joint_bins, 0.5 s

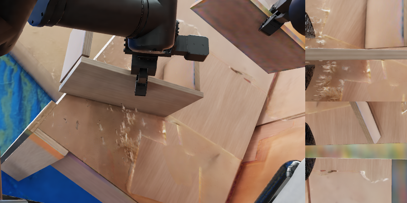R joints -104 -26 101 -79 10 69 91, 603 -246 388, 19 -29 -94, 94 -24 26, 14. L joints -79 19 -94 -83 53 53 -27, 465 -62 148, 2 -42 -91, -99 -12 3, 42. Camera 73 245 855, 41 -41 -82, 15 -85 50

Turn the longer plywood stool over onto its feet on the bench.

128 128 128 128 128 128 128 0 129 128 129 128 127 129 127 0
